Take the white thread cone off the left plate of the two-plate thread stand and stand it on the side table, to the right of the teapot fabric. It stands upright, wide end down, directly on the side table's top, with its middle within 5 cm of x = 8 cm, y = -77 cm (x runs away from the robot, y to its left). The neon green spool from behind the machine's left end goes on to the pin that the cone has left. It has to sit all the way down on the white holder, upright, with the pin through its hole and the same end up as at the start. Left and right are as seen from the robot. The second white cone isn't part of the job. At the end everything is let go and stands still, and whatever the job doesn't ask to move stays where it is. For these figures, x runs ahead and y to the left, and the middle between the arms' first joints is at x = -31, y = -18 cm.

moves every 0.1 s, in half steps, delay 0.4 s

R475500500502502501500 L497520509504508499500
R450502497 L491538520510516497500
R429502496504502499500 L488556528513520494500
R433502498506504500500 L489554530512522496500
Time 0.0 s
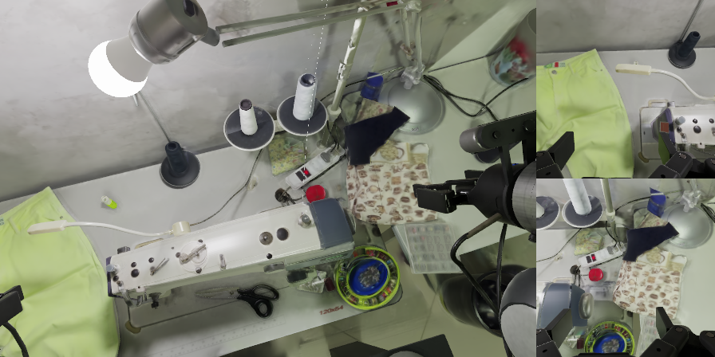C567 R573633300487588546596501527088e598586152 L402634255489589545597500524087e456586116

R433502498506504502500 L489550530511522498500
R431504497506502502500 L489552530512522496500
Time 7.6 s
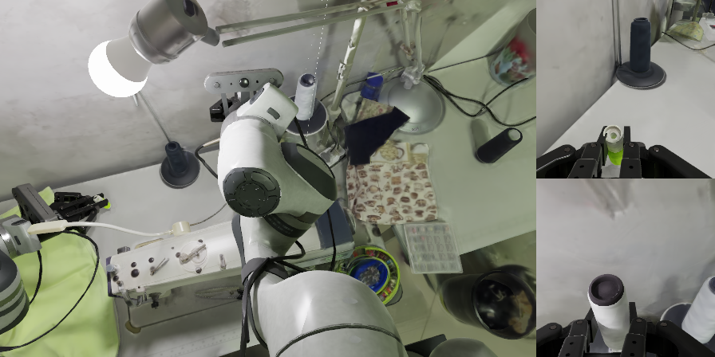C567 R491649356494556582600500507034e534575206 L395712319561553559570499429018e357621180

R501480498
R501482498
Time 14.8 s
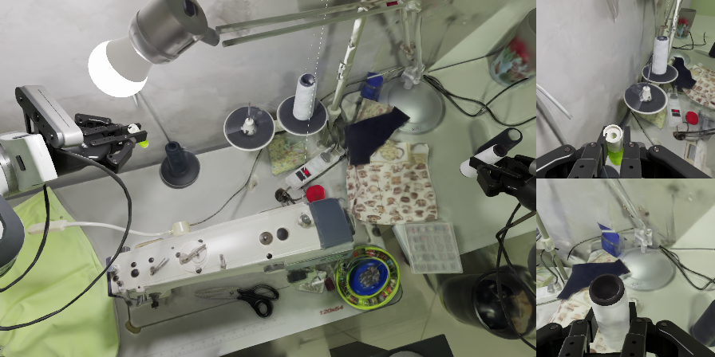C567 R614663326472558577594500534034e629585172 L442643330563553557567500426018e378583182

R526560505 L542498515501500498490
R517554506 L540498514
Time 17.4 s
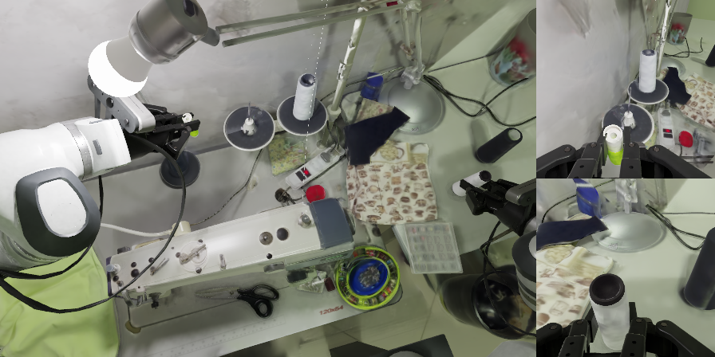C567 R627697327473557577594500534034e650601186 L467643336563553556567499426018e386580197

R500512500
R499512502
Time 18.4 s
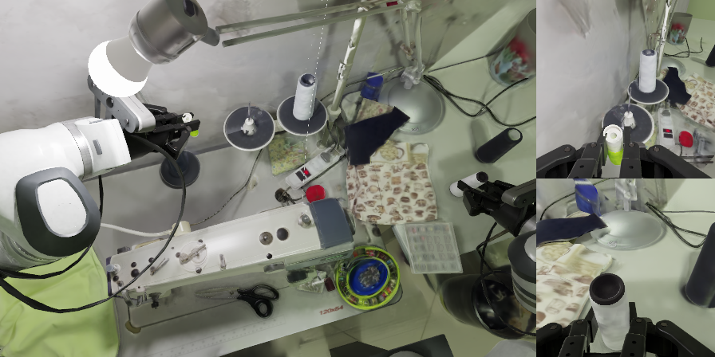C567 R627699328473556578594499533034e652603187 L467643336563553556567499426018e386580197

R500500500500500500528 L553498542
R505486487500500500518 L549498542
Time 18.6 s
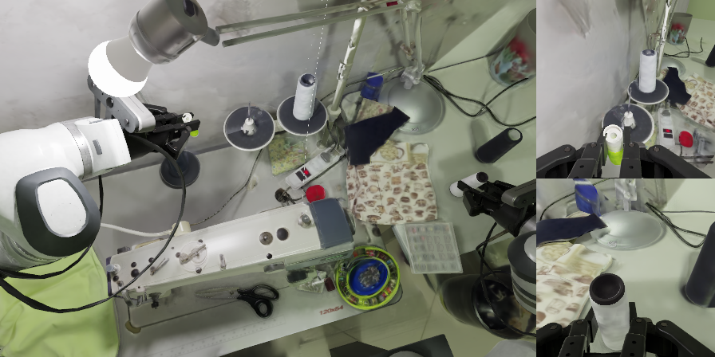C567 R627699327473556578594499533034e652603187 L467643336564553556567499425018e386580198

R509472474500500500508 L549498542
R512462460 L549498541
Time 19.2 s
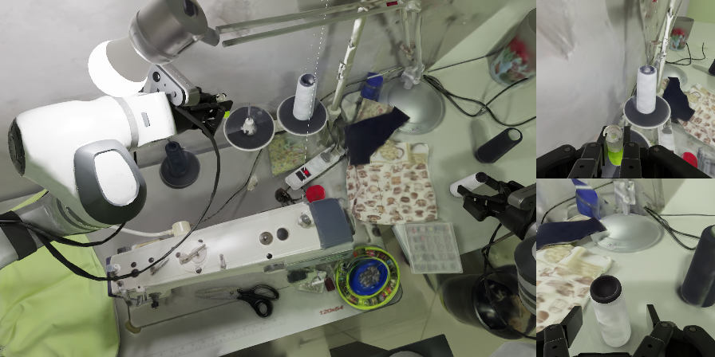C567 R629695325473556579594499533070e649602182 L483642348564553556566499425018e397580212

R506478477 L513502511
R503486480 L510500508
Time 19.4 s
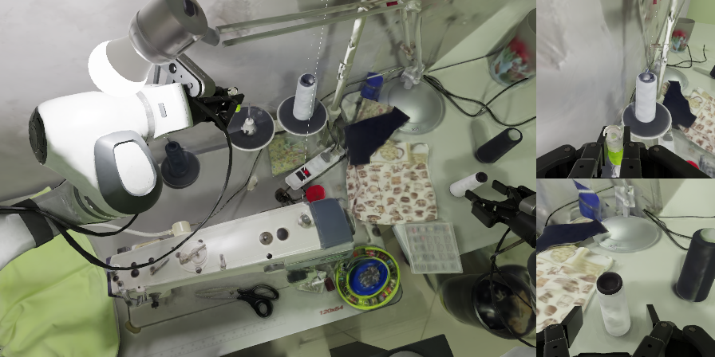C567 R630692321473556579594499533070e645600176 L487642351564553556566499425018e400580215

R502490488 L504502506
R500488494 L501504504
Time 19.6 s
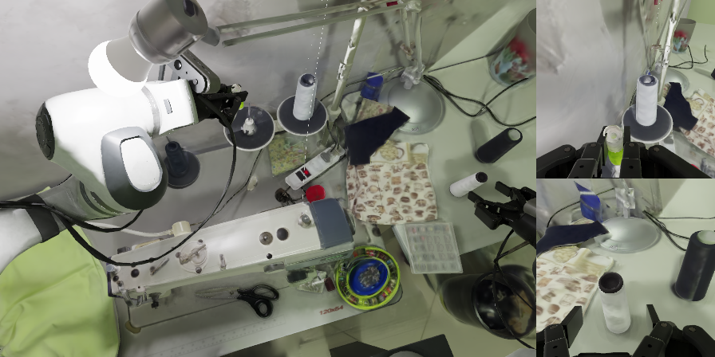C567 R630690319473556579594499533070e642600173 L489642353564553556567499425018e402580217

R501488490 L504504506
R502488488 L506504506
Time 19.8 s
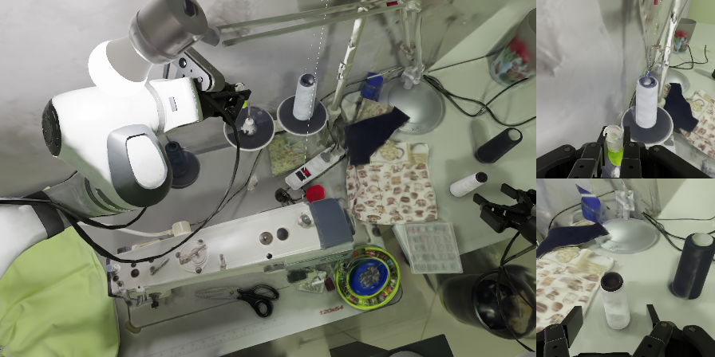C567 R631688317473556579594499533070e639599169 L491643354564553556566499425018e403581218

R502488488 L504504506
R501488490 L505502504
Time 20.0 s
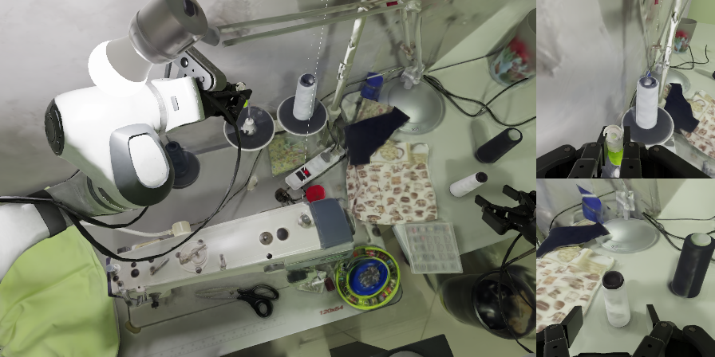C567 R631687316473556578594499533070e638599167 L491643354564553556567499425018e403581219

R499494491 L503500503
R497498497
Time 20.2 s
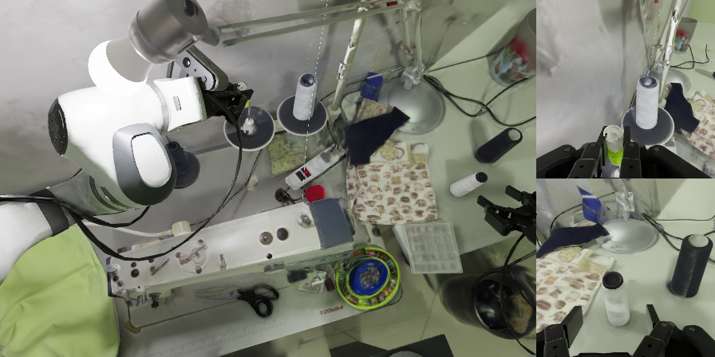C567 R632686315473556578594499533070e637598166 L492644354564553556567499425018e404581219

hold
Re503508497
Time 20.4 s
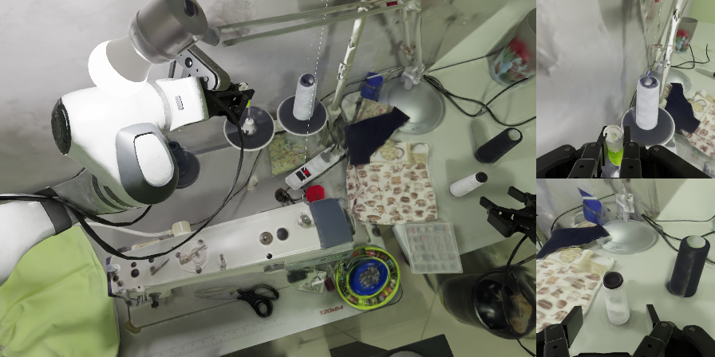C567 R632685314473556578594499533070e635598164 L492644355564553556567499425018e404581220

Re503508497
hold
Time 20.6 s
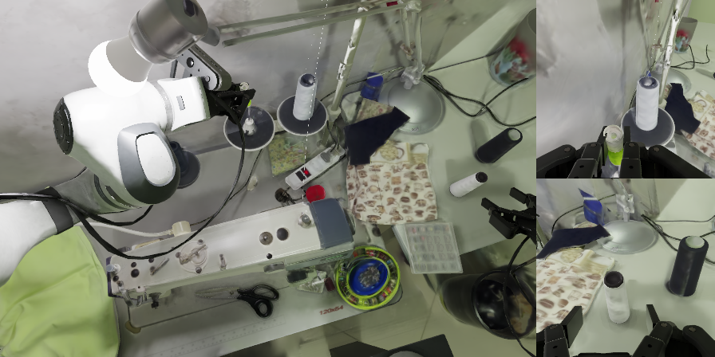C567 R632684313473556578594499533070e634598163 L493644355564553556567499425018e404581221

L498502499
L498504499
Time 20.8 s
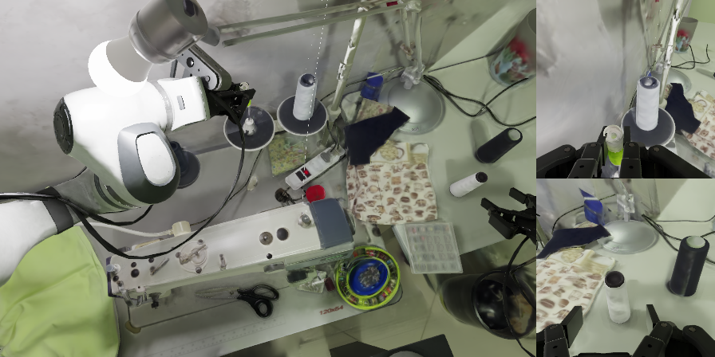C567 R632684313473556578594499533070e634599163 L493644355563553556567499425018e405582221

L498510499
L501514498
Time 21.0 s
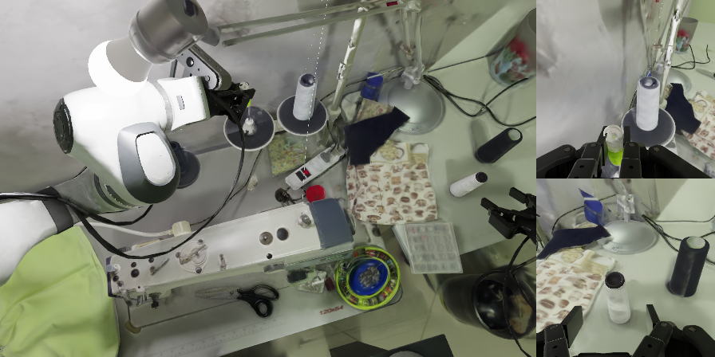C567 R632684313473556578594499533070e634599162 L493644355563553556567499426018e405582221

L501510498
L500510500
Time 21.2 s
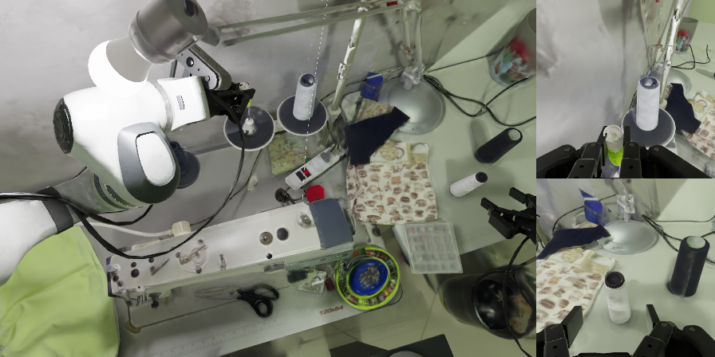C567 R632684313473556578594499533070e634599162 L493644355563553556567499426018e404582221

L500512500
L500514500
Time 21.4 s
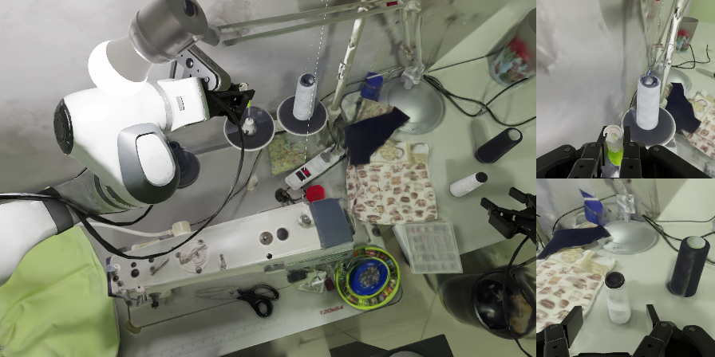C567 R632684313473556578594499533070e634599162 L492645355564553556567499426018e404582221

L500514500
L500514500
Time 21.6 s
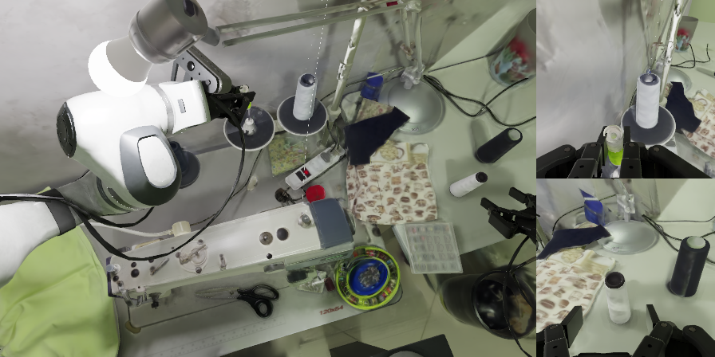C567 R632684313473556578594499533070e634599162 L493646355564553556567499426018e404582221

L500512500
L500512500
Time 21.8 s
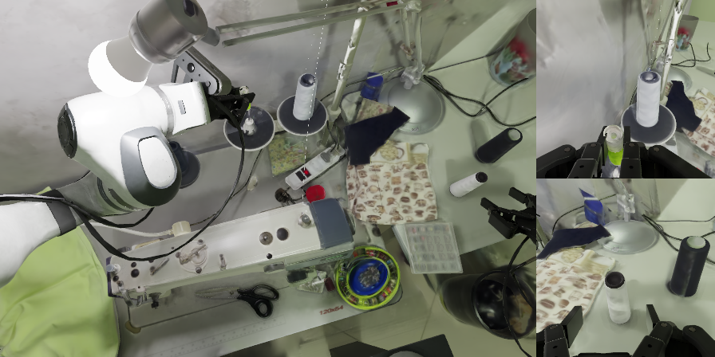C567 R632684313473556578594499533070e634599163 L492648355564553556567499426018e404583222

L500514500
L500514500
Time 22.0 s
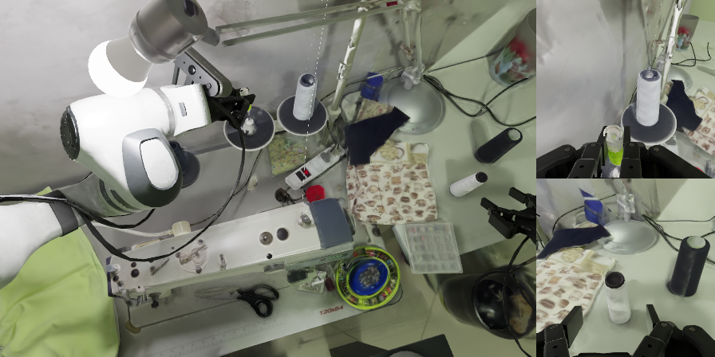C567 R632684313473556578594499533070e634599163 L493649355564553556567499426018e404583222

L500514500
L500514500
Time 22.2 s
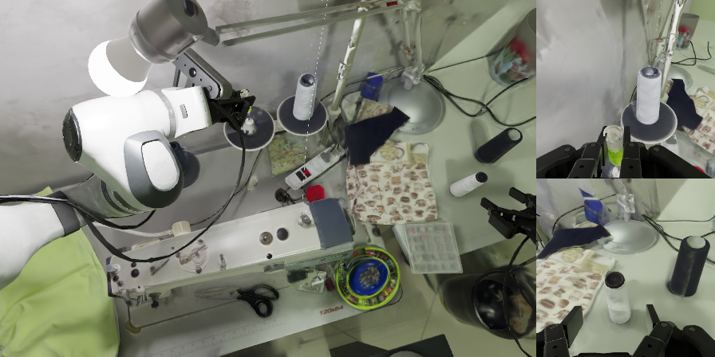C567 R632684313473556578594499533070e634599163 L493650355564553556567499426018e403584223

L500514500
L500512500
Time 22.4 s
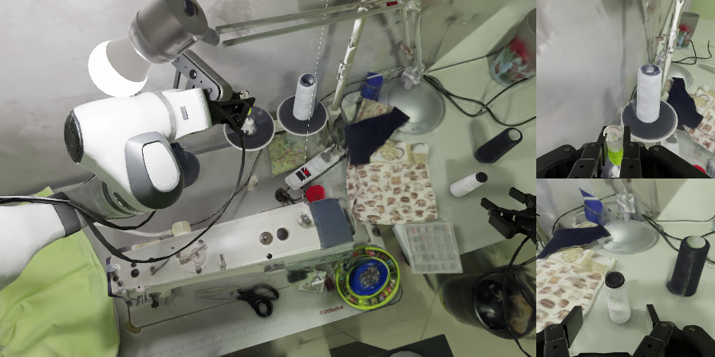C567 R632684313473556578594499533070e634599162 L492652355564553556567499426018e403585223

L500512500
L498514499
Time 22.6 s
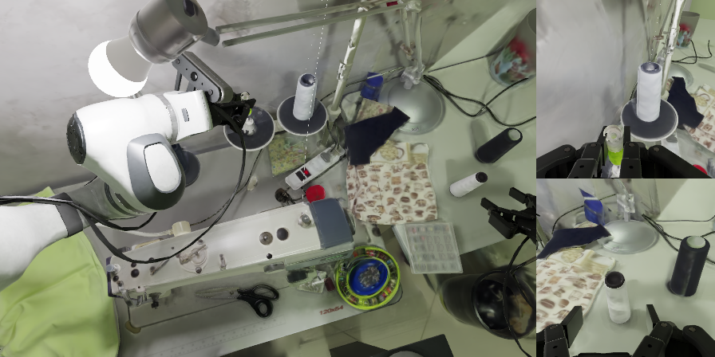C567 R632684313473556578594499533070e634599162 L493653355564553556567499426018e403585224

L500514500
L500514500
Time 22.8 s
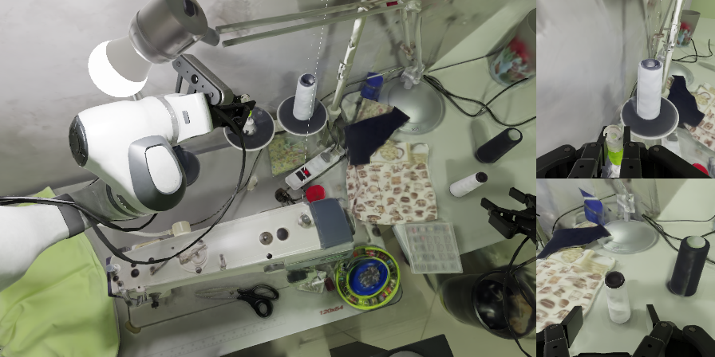C567 R632684313473556578594499533070e634599162 L493654355564553556567499426018e403586225

L500512500
L500514500
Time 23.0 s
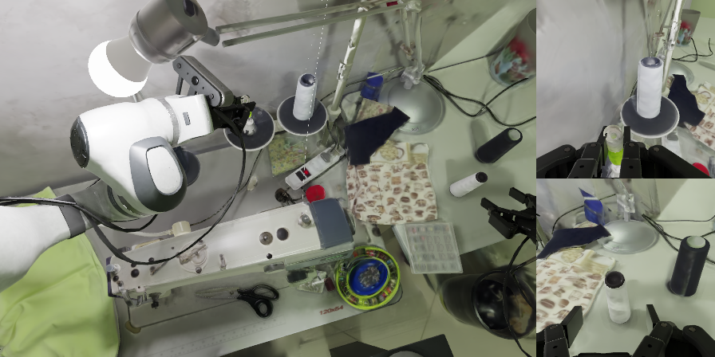C567 R632684313473556578594499533070e634599162 L492655355564553556567499426018e402587225

L500514500
L500514500
